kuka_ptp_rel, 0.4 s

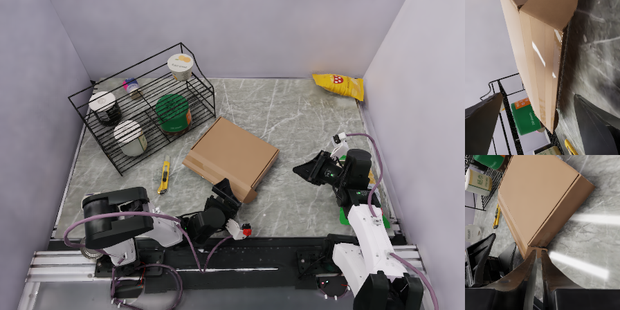R joints -7 47 26 -10 -40 29, 250 -211 157, 72 56 -40, 16 -70 -69, 8. L joints -74 96 20 48 -34 76, 211 18 71, 75 -55 -37, -28 24 -93, 85. Camera -181 21 963, 51 -3 -86, -2 -100 2

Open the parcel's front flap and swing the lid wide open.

R: PTP_REL {A1 4.15, A2 22.75, A3 -8.36, A4 35.07, A5 -5.96, A6 21.82}
R: GRIP(10.7)
L: PTP_REL {A1 5.49, A2 7.24, A3 7.62, A4 -1.18, A5 4.76, A6 3.02}
L: GRIP(86.0)
